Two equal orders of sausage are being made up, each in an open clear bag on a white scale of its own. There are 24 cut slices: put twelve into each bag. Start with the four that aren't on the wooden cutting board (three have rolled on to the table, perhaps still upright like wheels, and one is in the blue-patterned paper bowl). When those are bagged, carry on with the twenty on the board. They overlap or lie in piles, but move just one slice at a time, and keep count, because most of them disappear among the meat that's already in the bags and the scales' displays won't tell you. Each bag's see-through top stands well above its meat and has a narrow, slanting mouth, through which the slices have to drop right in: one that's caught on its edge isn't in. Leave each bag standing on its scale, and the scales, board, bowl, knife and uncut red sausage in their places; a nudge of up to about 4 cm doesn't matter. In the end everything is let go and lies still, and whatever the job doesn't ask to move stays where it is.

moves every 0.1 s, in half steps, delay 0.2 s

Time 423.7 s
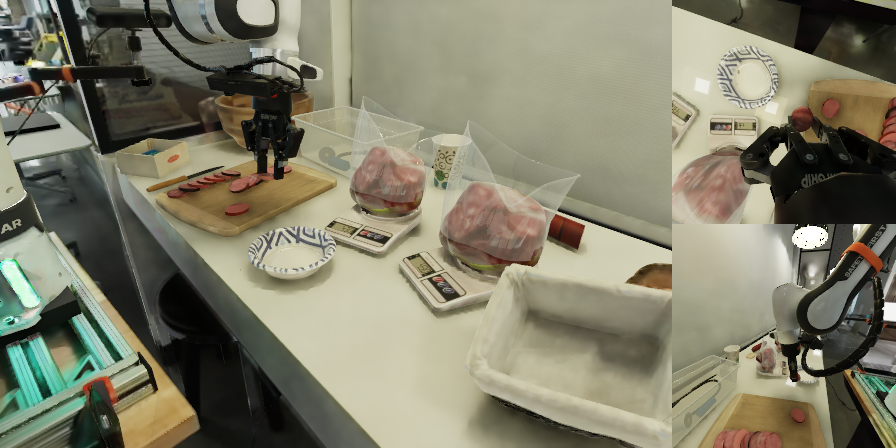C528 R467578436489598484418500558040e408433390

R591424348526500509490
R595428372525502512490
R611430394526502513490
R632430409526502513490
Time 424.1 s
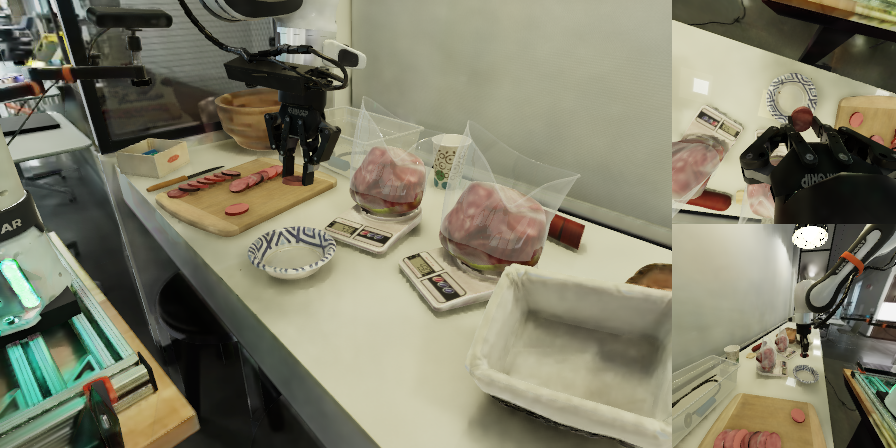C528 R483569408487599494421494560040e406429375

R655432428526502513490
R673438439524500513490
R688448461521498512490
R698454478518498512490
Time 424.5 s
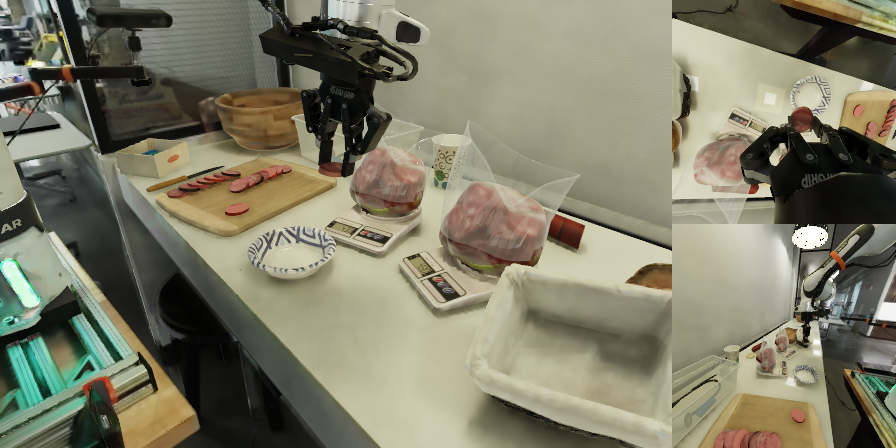C528 R500557392484598508424483563040e409430372

R704462498512494511490
R708466510509492509490
R704478522506490508490
R697486530506490508490
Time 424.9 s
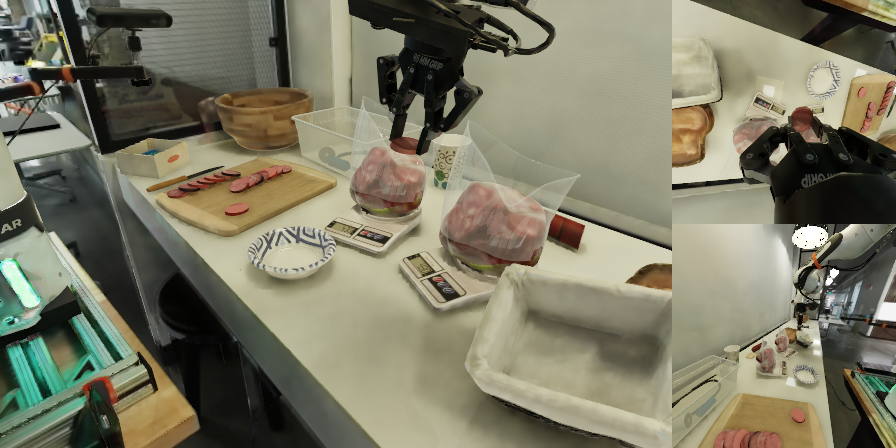C528 R525547385483597516427477564040e425438378

R680516537505490507490
R671538541505490504490
R640562546506490501490
R611578549504490499490
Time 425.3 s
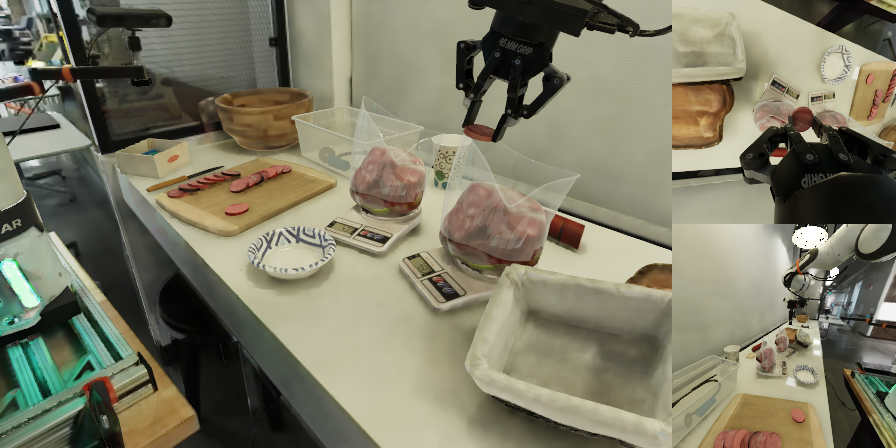C528 R548546386479596516428474564040e444454382

R555588550506492498490
R500606544507494503490
R480588538508496501490
R477564536508498501490
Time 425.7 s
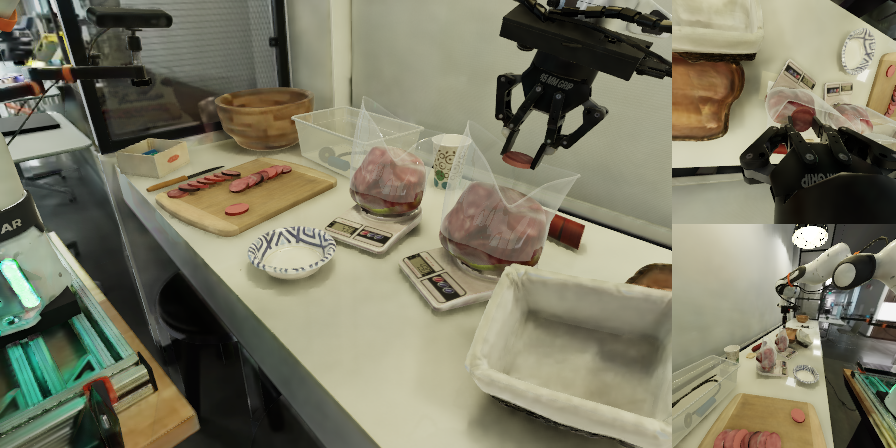C528 R561555389479597514426475562040e457471382

R484526529510496500490
R489500522510496500490
R493492517510496500514
R494492516510496500512
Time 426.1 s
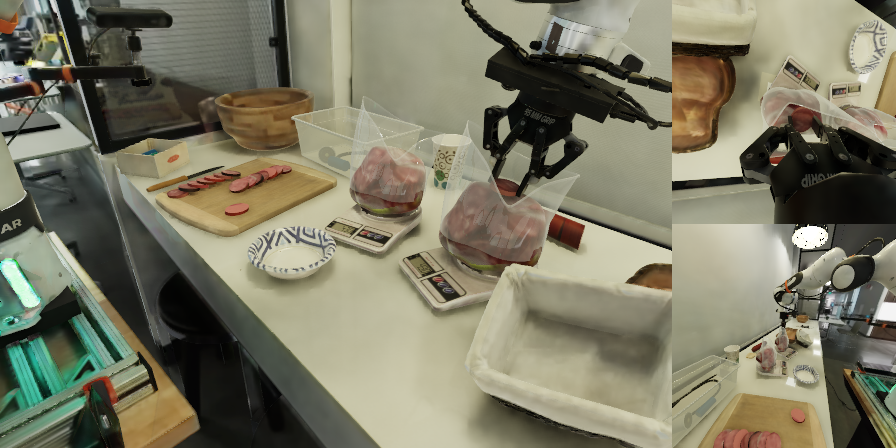C528 R559567392478597513426475563040e457472384

R493494515510496500512
R493498515510496500505
R490500514510496500500
R490502514510496500500
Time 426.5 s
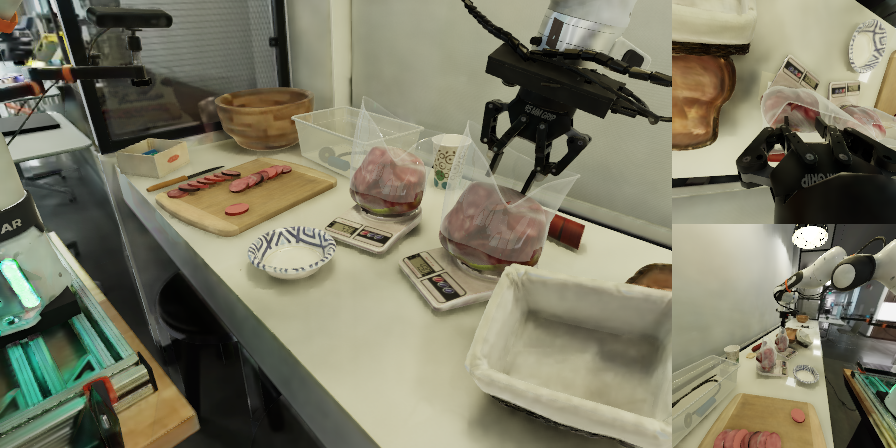C528 R559566392479597513426475562052e457472384

R492502513510496500500
R496500512507498500500
R499500508
R501500504
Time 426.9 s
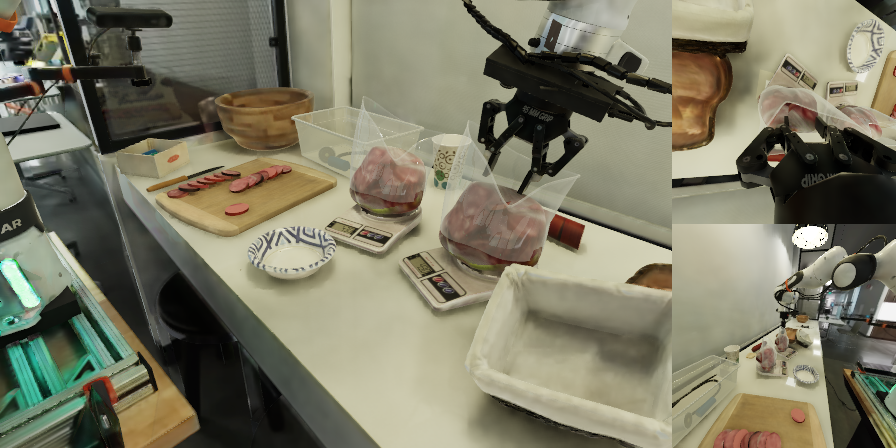C528 R558566393478596515426474561052e456471384

hold
hold
hold
hold
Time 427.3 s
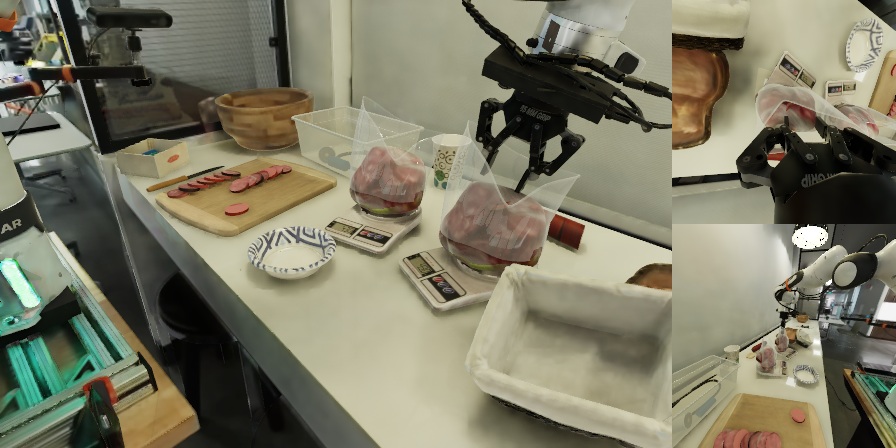C528 R558566394478596517425472560052e456471384

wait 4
R513450491
R522400479
R509362481
R491344484
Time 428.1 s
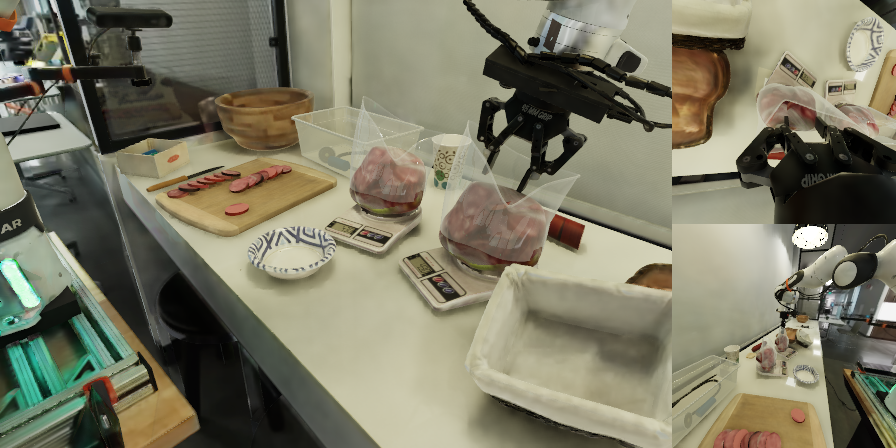C528 R559564394479596518425473560052e456470383

R440384505495500503500
R428432512492500506500
R378474532491502509500
R336502545489504505500
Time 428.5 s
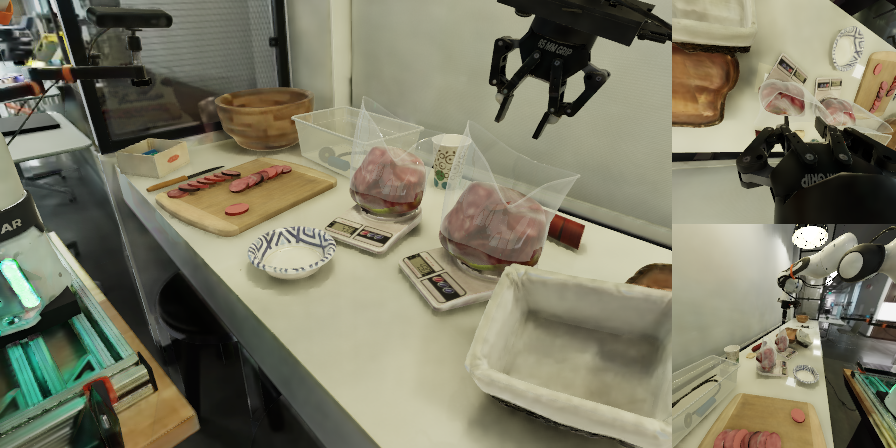C528 R560545392481596521424473559052e454465381

R358512534490504502500
R327512539490504500500
R318524540490506497500
R307540543489506495500
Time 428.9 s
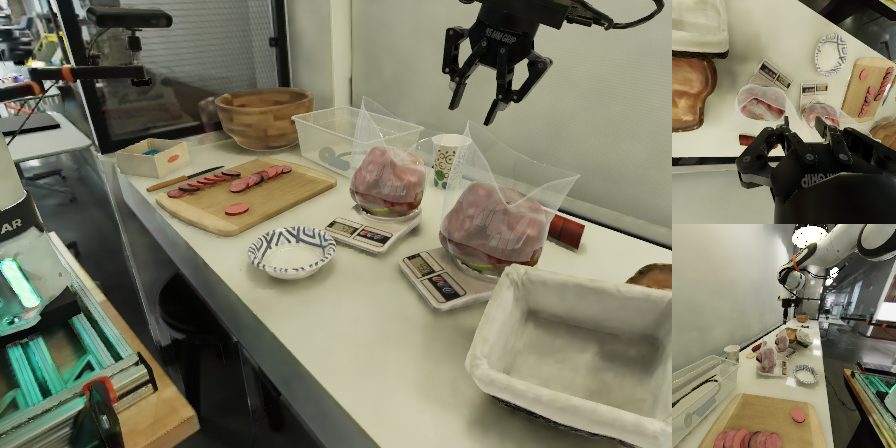C528 R543543401480596518423473558052e440450384

R307560548490506493500
R312576549489506491500
R320578551488506489505
R329574552489506488505
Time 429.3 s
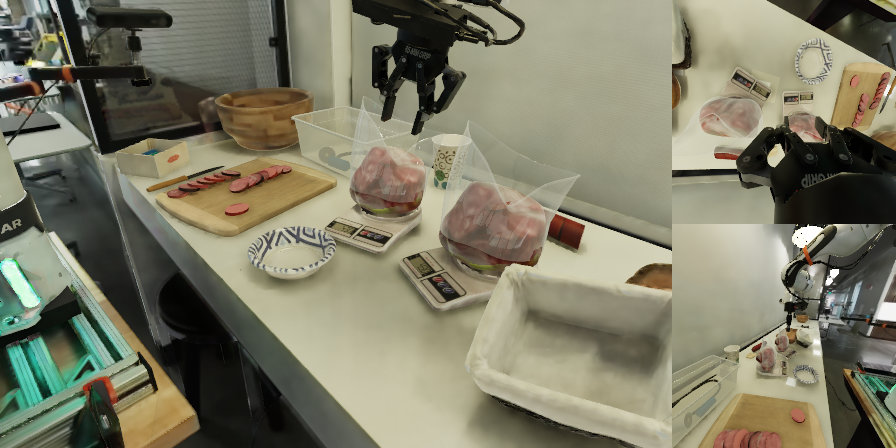C528 R522548409481597515423476559052e424438383

R337566557488506486508
R343560559490506485500
R350558564490506485507
R355558565490506485500
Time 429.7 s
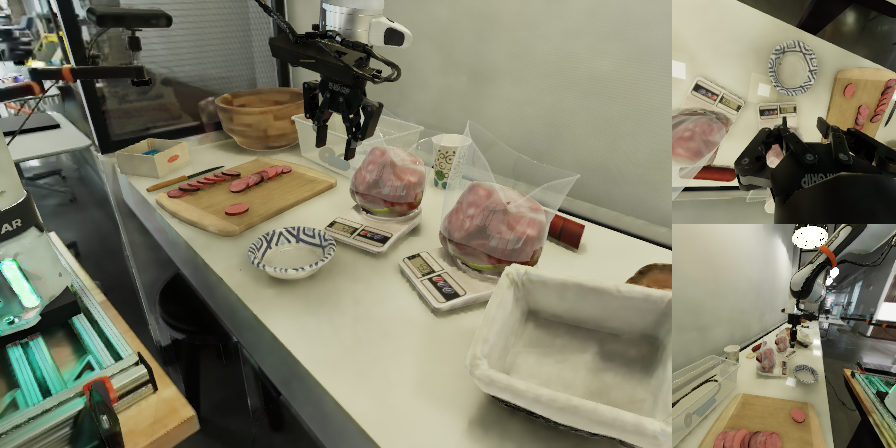C528 R493563421487599510422484560060e410431380

R360558569490506485506
R365560573491506487500
R372560578492506489500
R377562582492508489500
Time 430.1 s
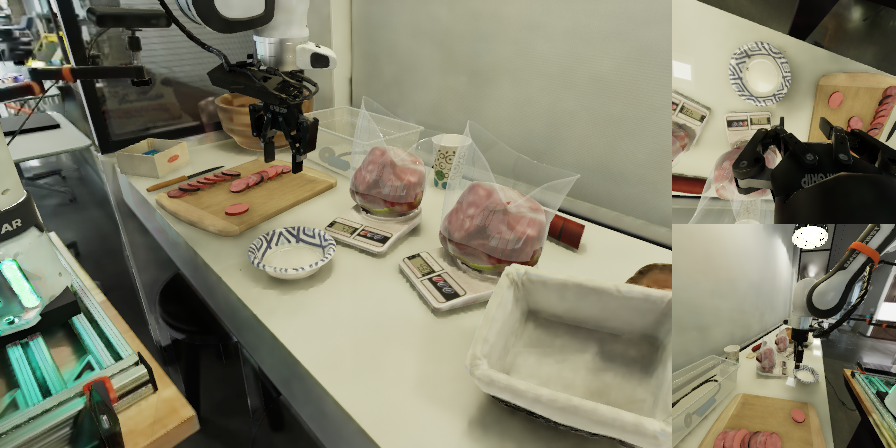C528 R473572432492600505421491561066e404429379

R388568581491508491500
R398574581491508491500
R433576562494506495500
R462576544495506496500
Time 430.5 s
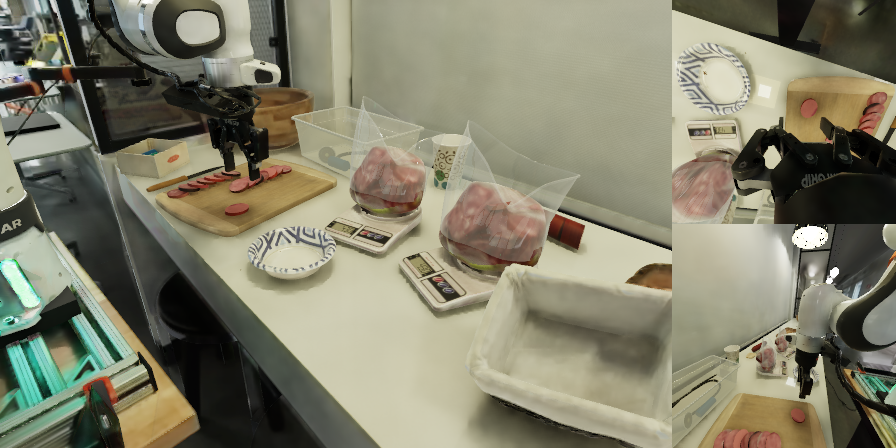C528 R448582446498600502421497561069e401430385

R505552514496506498500
R535528495496506498500
R543510494496508498500
R542500500497506500500
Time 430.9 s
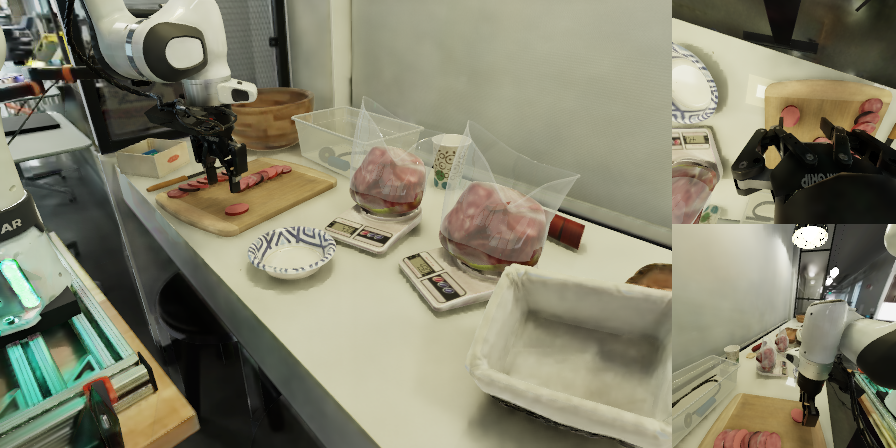C528 R439591451499600501421499561069e403433394

R535500505
R530500504
R525502504
R524502503
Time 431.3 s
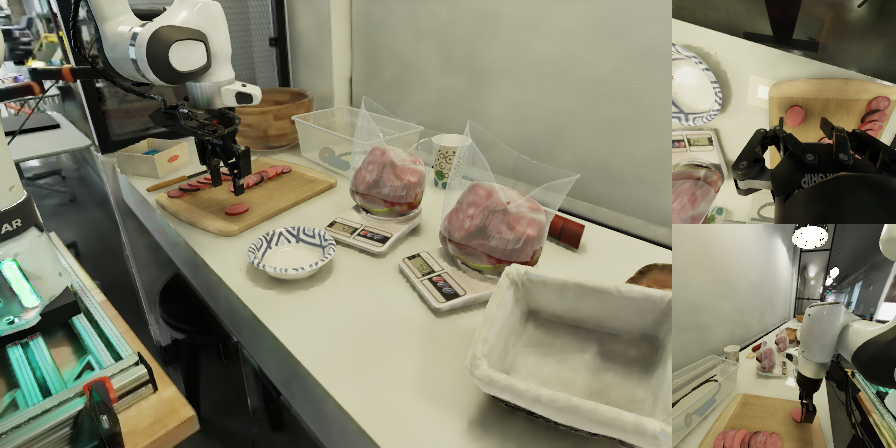C528 R441591450500600501422499563069e404433394

R521502502
R516504498
R509506499
R503504498
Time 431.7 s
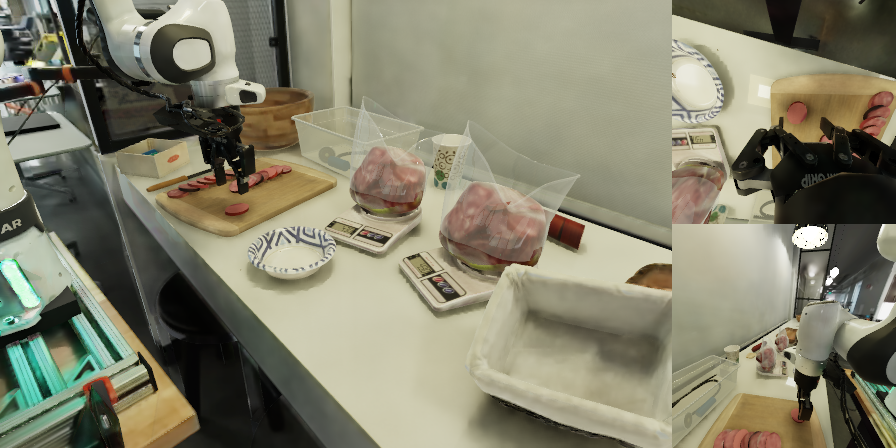C528 R443591451500600501423499564069e404434395

hold
hold
hold
hold
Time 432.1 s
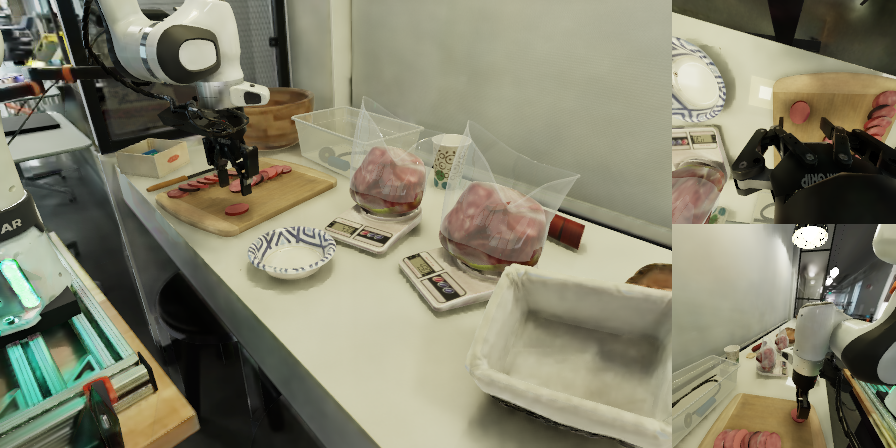C528 R444591451500600500423500563069e405434396

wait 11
R496514501
R493532500
R493546500
R492558503
R496560505
R499556508
R502546510
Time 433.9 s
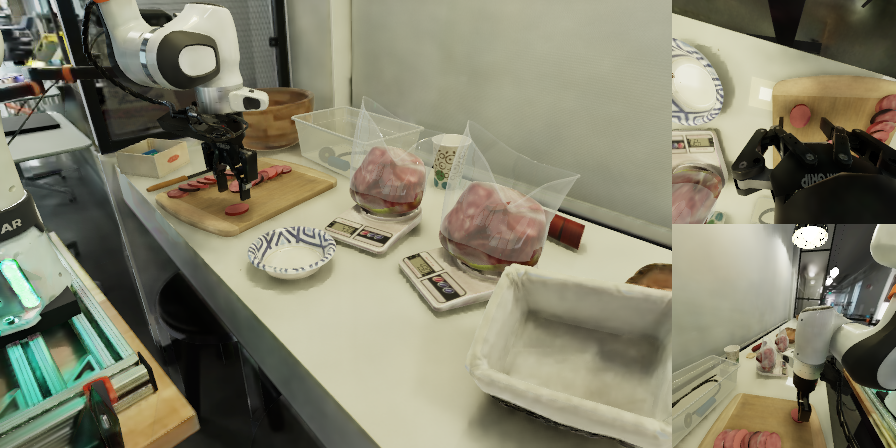C528 R443595450499600499422500563069e406435398

R505536514
R508526514
R509520516
R508516514
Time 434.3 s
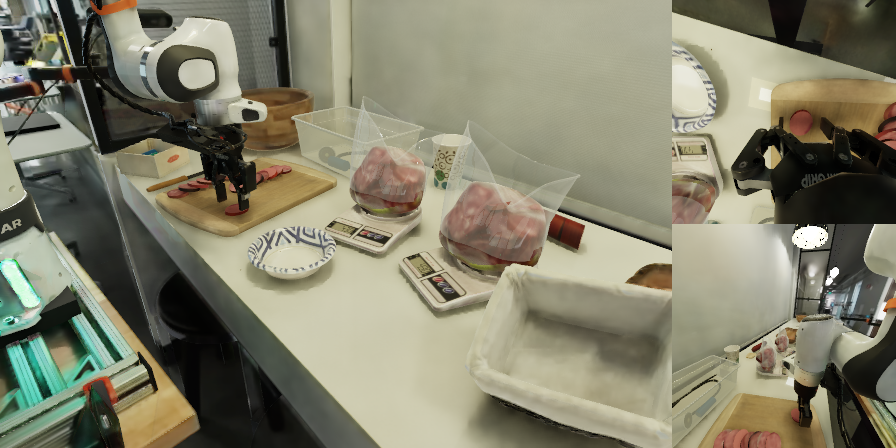C528 R442599449499600498422501562069e408438402

R508516514
R505516514
R505516511
R503514508
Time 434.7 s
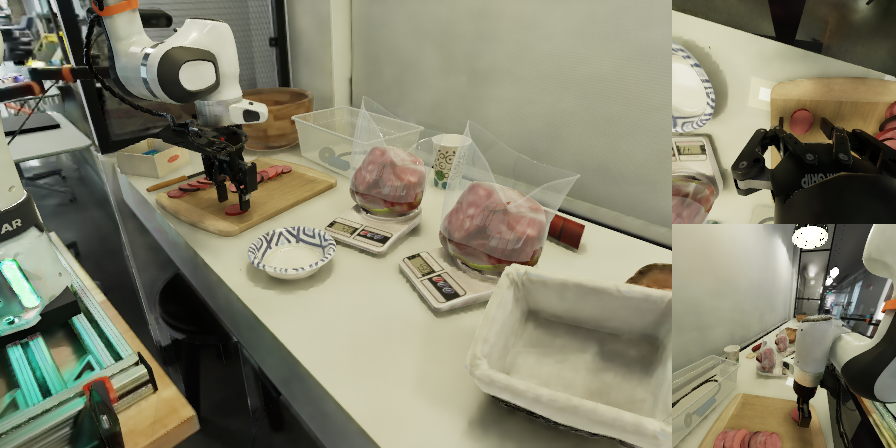C528 R443599450499600498422501563069e408438402

R503508505
R501502502
hold
R500496500
